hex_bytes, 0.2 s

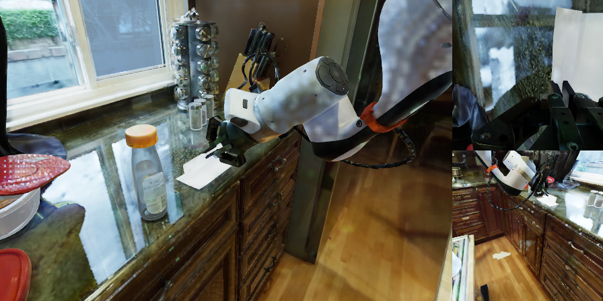R -39 308 559, -61 65 45, 53 76 -39, 9. Camera 365, 1 47 88, 100 -1 0

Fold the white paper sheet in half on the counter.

804800802800800800FFF
